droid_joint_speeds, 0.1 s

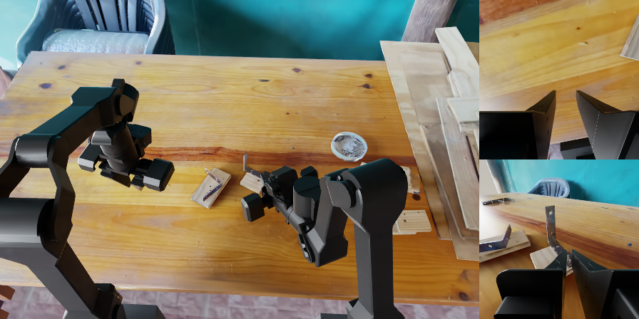R joints 23 121 23 82 -7 -3, 367 -48 27, 82 49 -28, 52 -86 1, 4. L joints 1 97 69 -62 0 16, 295 237 81, 0 0 -100, -26 -97 0, 25. Camera -115 -11 739, 60 3 -80, 5 -100 0

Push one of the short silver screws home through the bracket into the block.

[0.08, -0.02, -0.02, 0.02, 0.13, 0.06, 0.98, 0.00, 0.00, 0.00, 0.00, 0.00, 0.00, 0.70]
